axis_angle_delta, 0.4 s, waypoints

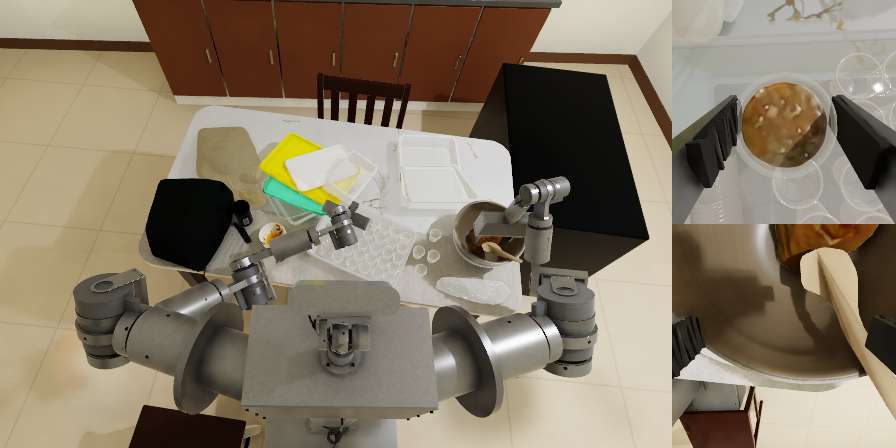R 416 -527 171, 0 0 -100, 0 -100 0, 96. L 543 -64 96, 43 -23 -87, -45 -89 1, 53. Camera -197 24 1382, 48 -1 -87, 1 -100 2

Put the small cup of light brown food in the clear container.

left position: 0.3 -0.2 -1.6; rotation: 0.62 -0.56 0.55 0.2; gripper: 5.0
